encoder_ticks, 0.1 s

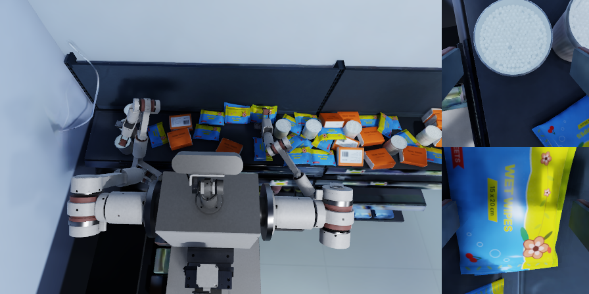R joints 121 -70 -123 -112 -2 75 -52, 589 -237 43, 89 -1 -46, 46 0 89, 78. L joints -117 -99 119 -125 46 154 -67, 393 416 118, 8 42 -91, 98 -18 0, 77. Camera -198 -33 1171, 47 1 -88, 3 -100 0
3430,1254,654,779,2025,2905,1454,78,717,920,3400,621,2574,3805,1288,77

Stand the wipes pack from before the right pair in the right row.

3443,1250,662,782,2045,2927,1440,78,717,920,3400,621,2574,3805,1288,78
